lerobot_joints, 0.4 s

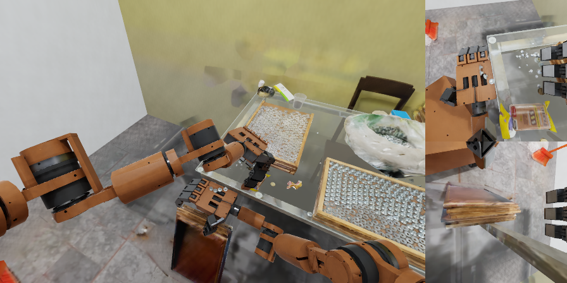R joints 140 -104 -92 16 124 62 -161, 498 41 -176, -13 -2 -99, -98 -16 13, 114, tips -130 -29 147, -226 -161 108, -202 -193 105, -176 -221 96. L joints -153 -109 -23 54 -7 -49 150, 544 -105 65, -36 42 -83, 92 30 -25, 115, tips -132 40 142, -208 171 108, -184 202 106, -152 224 100. Torso joints 469. Base. Camera 85 2 649, 74 0 -67, -1 -100 0
{"right_j1.pos": 139.5, "right_j2.pos": -104.5, "right_j3.pos": -91.8, "right_j4.pos": 15.9, "right_j5.pos": 123.8, "right_j6.pos": 62.3, "right_j7.pos": -161.3, "right_grip.pos": 100, "right_thumb_x.pos": -129.6, "right_thumb_y.pos": -29.5, "right_thumb_z.pos": 147.4, "right_index_x.pos": -225.8, "right_index_y.pos": -160.9, "right_index_z.pos": 107.5, "right_middle_x.pos": -202.4, "right_middle_y.pos": -193.2, "right_middle_z.pos": 105.4, "right_ring_x.pos": -175.9, "right_ring_y.pos": -220.8, "right_ring_z.pos": 95.5, "left_j1.pos": -152.7, "left_j2.pos": -109.5, "left_j3.pos": -23.5, "left_j4.pos": 54.4, "left_j5.pos": -7.1, "left_j6.pos": -48.6, "left_j7.pos": 149.8, "left_grip.pos": 95, "left_thumb_x.pos": -132.0, "left_thumb_y.pos": 40.1, "left_thumb_z.pos": 142.0, "left_index_x.pos": -208.1, "left_index_y.pos": 170.6, "left_index_z.pos": 108.0, "left_middle_x.pos": -183.9, "left_middle_y.pos": 201.7, "left_middle_z.pos": 106.2, "left_ring_x.pos": -151.7, "left_ring_y.pos": 223.9, "left_ring_z.pos": 100.2, "t1.pos": 469.4, "forward.pos": 0.0, "left.pos": 0.0, "turn_left.pos": 0.0}

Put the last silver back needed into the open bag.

{"right_j1.pos": 139.5, "right_j2.pos": -104.5, "right_j3.pos": -91.8, "right_j4.pos": 15.9, "right_j5.pos": 123.8, "right_j6.pos": 62.3, "right_j7.pos": -161.3, "right_grip.pos": 100, "right_thumb_x.pos": -129.1, "right_thumb_y.pos": -29.6, "right_thumb_z.pos": 147.4, "right_index_x.pos": -225.5, "right_index_y.pos": -160.7, "right_index_z.pos": 107.5, "right_middle_x.pos": -201.6, "right_middle_y.pos": -192.6, "right_middle_z.pos": 105.8, "right_ring_x.pos": -175.1, "right_ring_y.pos": -220.2, "right_ring_z.pos": 96.2, "left_j1.pos": -152.4, "left_j2.pos": -109.5, "left_j3.pos": -23.4, "left_j4.pos": 54.2, "left_j5.pos": -6.7, "left_j6.pos": -48.2, "left_j7.pos": 149.6, "left_grip.pos": 94, "left_thumb_x.pos": -131.7, "left_thumb_y.pos": 39.3, "left_thumb_z.pos": 142.4, "left_index_x.pos": -208.1, "left_index_y.pos": 170.5, "left_index_z.pos": 108.0, "left_middle_x.pos": -184.0, "left_middle_y.pos": 201.8, "left_middle_z.pos": 105.9, "left_ring_x.pos": -151.5, "left_ring_y.pos": 223.7, "left_ring_z.pos": 100.3, "t1.pos": 469.4, "forward.pos": 0.0, "left.pos": -0.1, "turn_left.pos": 0.0}
